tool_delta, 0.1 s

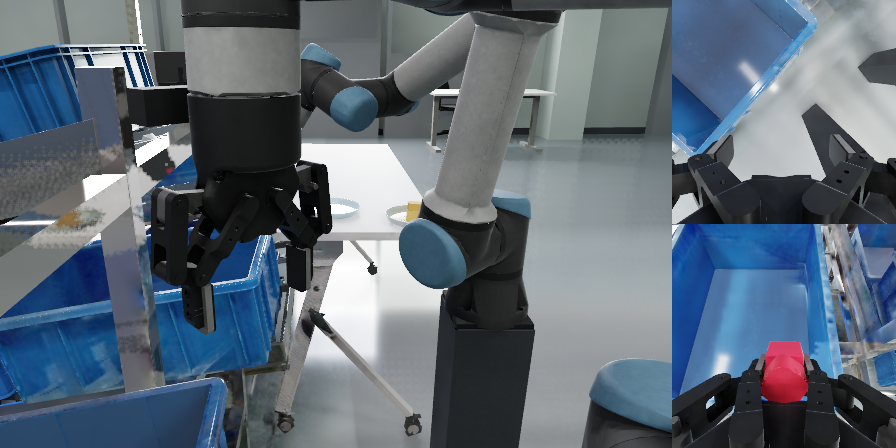R -181 260 1015, -54 84 -2, -4 0 100, 29. L -62 182 352, -1 100 -1, 68 1 73, 85. Camera 489, 0 32 95, 100 0 0

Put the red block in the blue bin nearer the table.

R503455550500501500472 L500500500
